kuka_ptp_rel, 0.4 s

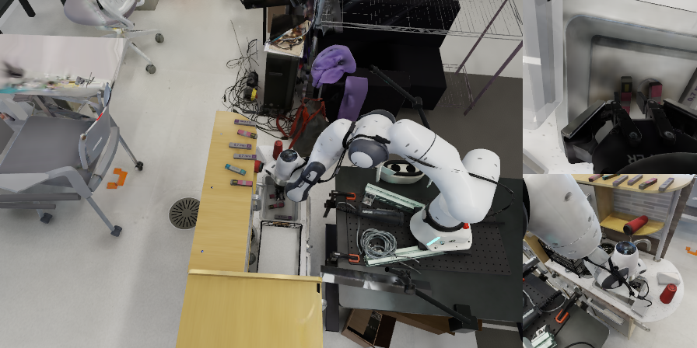R joints -23 72 3 -92 -4 168 -30, 590 -195 -50, 8 3 -100, -21 98 1, 36. Camera 572 594 1469, 6 -51 -86, -99 -12 0

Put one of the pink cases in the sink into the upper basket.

PTP_REL {A1 0.03, A2 0.06, A3 -0.04, A4 0.09, A5 0.09, A6 -0.01, A7 -0.06}
GRIP(35.3)
